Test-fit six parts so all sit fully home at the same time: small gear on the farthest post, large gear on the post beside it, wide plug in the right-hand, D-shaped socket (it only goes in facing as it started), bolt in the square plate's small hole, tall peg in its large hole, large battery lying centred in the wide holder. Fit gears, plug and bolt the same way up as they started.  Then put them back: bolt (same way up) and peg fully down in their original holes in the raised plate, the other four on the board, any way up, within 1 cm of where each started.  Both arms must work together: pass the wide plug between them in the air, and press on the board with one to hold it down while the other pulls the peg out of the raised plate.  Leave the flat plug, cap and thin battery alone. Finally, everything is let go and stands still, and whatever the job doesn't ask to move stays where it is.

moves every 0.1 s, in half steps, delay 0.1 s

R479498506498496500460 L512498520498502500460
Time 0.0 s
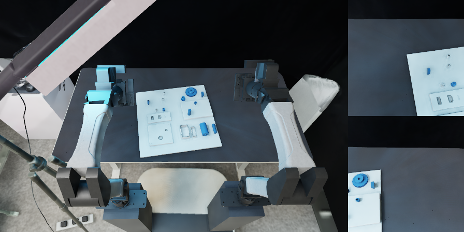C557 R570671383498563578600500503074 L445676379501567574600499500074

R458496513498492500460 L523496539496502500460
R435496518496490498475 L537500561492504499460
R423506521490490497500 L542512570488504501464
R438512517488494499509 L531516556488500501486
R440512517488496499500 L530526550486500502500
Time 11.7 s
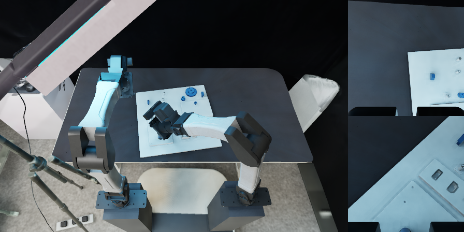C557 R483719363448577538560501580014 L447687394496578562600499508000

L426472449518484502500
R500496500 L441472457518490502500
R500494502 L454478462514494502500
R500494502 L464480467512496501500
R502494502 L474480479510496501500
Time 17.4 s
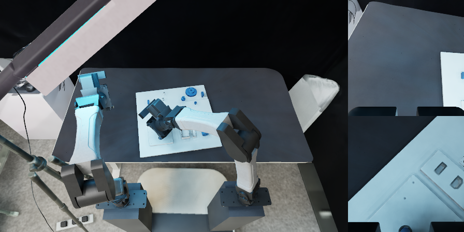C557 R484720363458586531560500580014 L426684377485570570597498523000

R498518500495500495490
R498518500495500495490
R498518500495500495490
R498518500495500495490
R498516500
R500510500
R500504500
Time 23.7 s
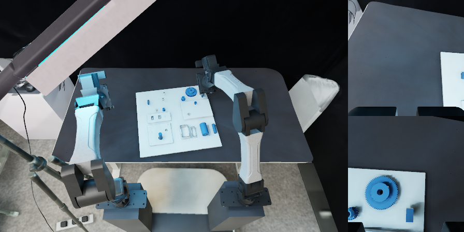C557 R537716421486584552597502523029 L426684377485570570597498523000

R512508499500506496500
R510508497
R508504497
R504500498
R502496502
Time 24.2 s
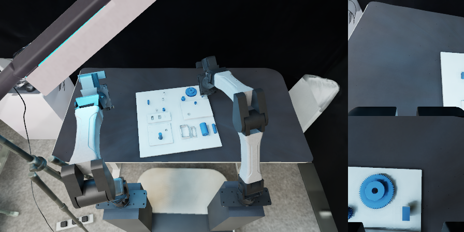C557 R538718420489585552598500520029 L426684377485570570597498523000

R500496502
R500496502
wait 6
R496500514
R493504525
R490510535
R490516535
R493512525
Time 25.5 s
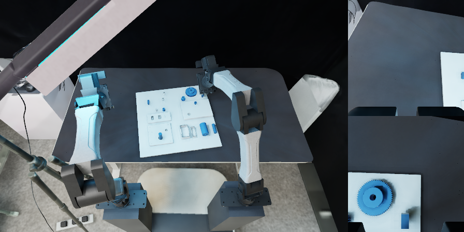C557 R538719424489584553598500520029 L426684377485570570597498523000

R496512520
R496510518
R496510518
R496512518
R494512517
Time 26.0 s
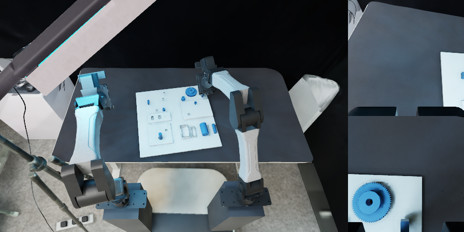C557 R538722425490585551598500520029 L426684377485570570597498523000

R496510516
R497512512
R497516508
R497516506
R498516502
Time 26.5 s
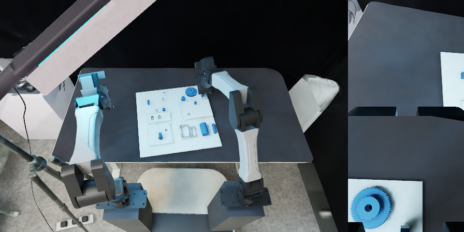C557 R537723427489584554598500520029 L426684377485570570597498523000

R498516500
R498516500
R498516500
R498514500
R498506502
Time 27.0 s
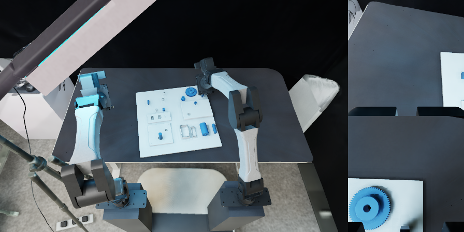C557 R537724427489584553598500520029 L426684377485570570597498523000

R498498504
R498496504
R498496504
R498496504
R498496504
R500496504
R500496504
R500494504
R500494504
R500496502
hold
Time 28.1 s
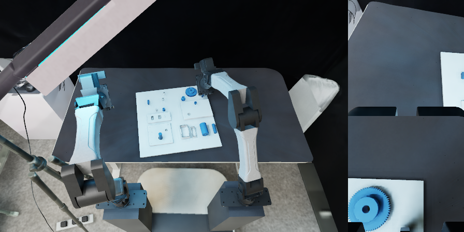C557 R537725427490584552598500520029 L426684377485570570597498523000

hold
hold
R498500500500500500471
R498500500500500500471
R498492500502500500485
R498486500502500500491
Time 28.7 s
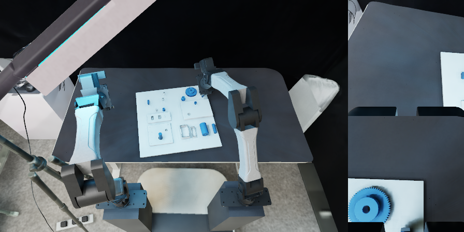C557 R537725427489584552598500520009 L426684377485570570597498523000

R495462505506500503491
R492440513510500503491
R495440509508500503491
R498448502504500502491
R499460492
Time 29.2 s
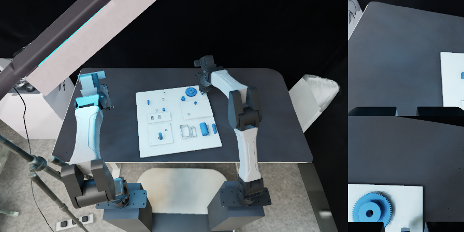C557 R537722429489584554598500520009 L426684377485570570597498523000

R497464492502500500491
R470456484
R444446477
R442442483508500501491
R427446473506502501491
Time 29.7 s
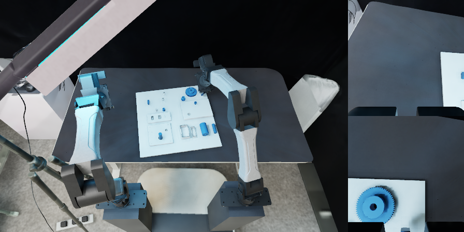C557 R536721426490586551598500520009 L426684377485570570597498523000

R424448465504504500491
R426452461504506498491
R422454460504506498491
R420456458504508500491
R422458462504508500491
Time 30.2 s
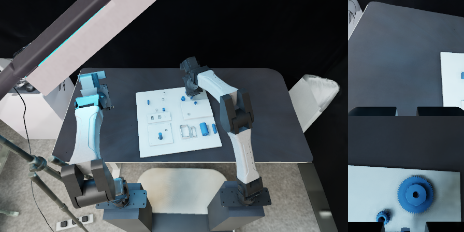C557 R520719418491587548598498522009 L426684377485570570597498523000

R422466460502510500491
R420474460502508500491
R422486460500508500491
R423502456496508498491
R423508454494508497491
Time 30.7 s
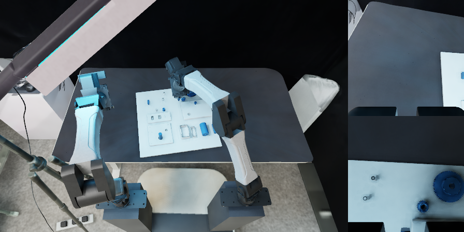C557 R503713411491587548598499521009 L426684377485570570597498523000

R421508456496508498491
R418502458496508500491
R418500458498508500491
R424502463498508502491
R440512461496508498491
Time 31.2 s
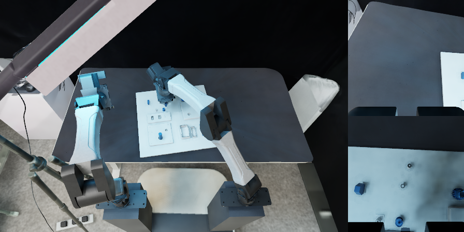C557 R487713402492589544598499520009 L426684377485570570597498523000

R456522462495508495491
R468526466495508493491
R477520473497506496491
R491516477497506494491
R501514478495504493491
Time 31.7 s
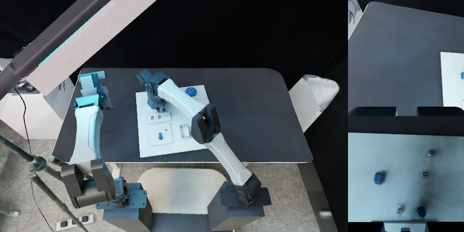C557 R480717397495591541598497518009 L426684377485570570597498523000

R504516480495504491491
R504518480495502491491
R504518480495502491491
R505518478495500491491
R505518478495500491491
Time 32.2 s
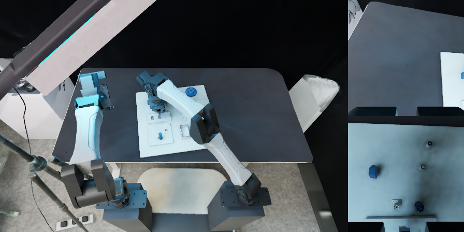C557 R481719395498593538598495517009 L426684377485570570597498523000

R504518480495500491491
R504518480497500492491
R502516482497500494491
R502514482497500494491
R500510482
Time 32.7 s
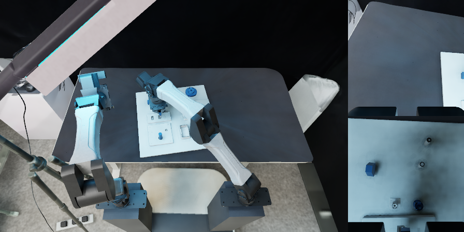C557 R482720394500593537598494517009 L426684377485570570597498523000

R500510482
R502510484
R501504490
R502498498
R504498500
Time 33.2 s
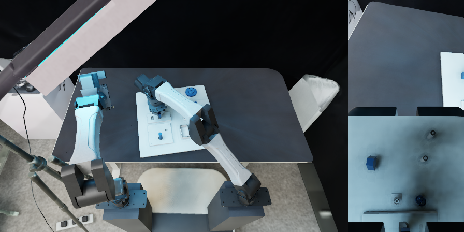C557 R481721392501593536598492518009 L426684377485570570597498523000

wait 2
R500494502
R498494502
R498494502
R498494502
R498494502
R498494502
R498502502
R498512500502502502491
R498514496
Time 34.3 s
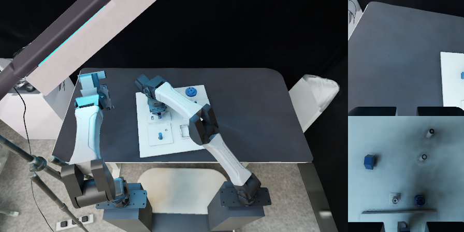C557 R481722392502593536598491517009 L426684377485570570597498523000

R505512493
R507512493
R507512495
R494510503500500500491
R478510513502498504491
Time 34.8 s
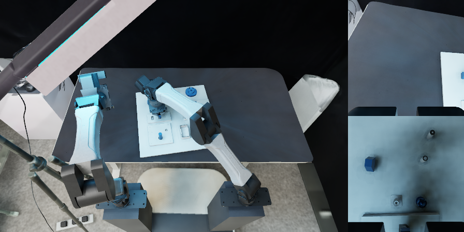C557 R481723392501593537598493516010 L426684377485570570597498523000

R480510512502500502491
R489516507498500500491
R502522496495500495491
R503524494495500495491
R502522496495500495491
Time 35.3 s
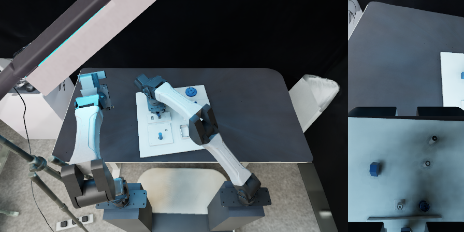C557 R480722394500593538599494516010 L426684377485570570597498523000

R500520496
R500522498
R502522496
R505522495496500498491
R509520493495500495491
